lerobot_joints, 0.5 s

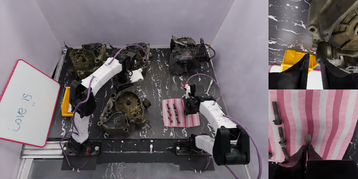R joints 3 65 33 -38 -4 -2, 202 -289 38, 34 7 -94, 11 -99 -3, 4. L joints -37 116 111 -87 -2 33, 291 114 149, -1 3 -100, -93 -36 -1, 19. Camera -183 18 949, 51 0 -86, 0 -100 0
{"right_j1.pos": 2.8, "right_j2.pos": 65.4, "right_j3.pos": 32.7, "right_j4.pos": -37.7, "right_j5.pos": -4.0, "right_j6.pos": -2.5, "right_grip.pos": 5, "left_j1.pos": -36.9, "left_j2.pos": 116.1, "left_j3.pos": 111.1, "left_j4.pos": -86.7, "left_j5.pos": -1.5, "left_j6.pos": 32.6, "left_grip.pos": 22}

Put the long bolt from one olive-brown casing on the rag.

{"right_j1.pos": 2.7, "right_j2.pos": 66.9, "right_j3.pos": 30.0, "right_j4.pos": -34.7, "right_j5.pos": -3.0, "right_j6.pos": -2.8, "right_grip.pos": 0, "left_j1.pos": -36.9, "left_j2.pos": 116.1, "left_j3.pos": 111.1, "left_j4.pos": -86.7, "left_j5.pos": -1.5, "left_j6.pos": 32.6, "left_grip.pos": 22}
